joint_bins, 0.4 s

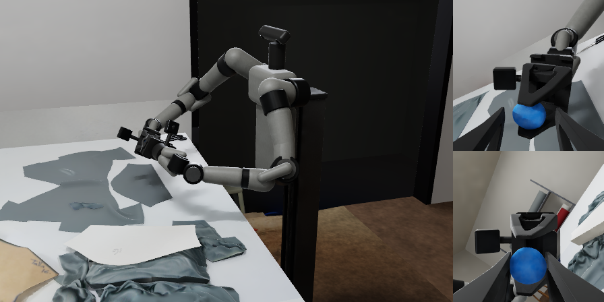R joints -31 49 -47 -95 103 25 -57, 505 -18 208, 17 93 32, 48 21 -85, 32. L joints -6 34 -16 -111 18 -21 -61, 500 -4 211, 9 -100 0, -86 -8 -50, 49. Torso joints 695. Base. Camera 896 1673 806, -35 -87 -34, -93 37 0

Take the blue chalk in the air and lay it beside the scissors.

128 132 128 129 127 128 120 76 129 130 131 128 132 127 126 142 128 128 128 128
